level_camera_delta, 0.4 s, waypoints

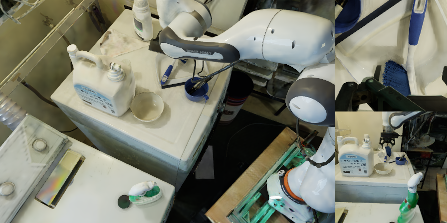R 31 715 651, 7 98 19, -93 0 36, 88. Camera 969, 0 89 46, 100 0 0

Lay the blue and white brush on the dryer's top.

R492499509502503499500
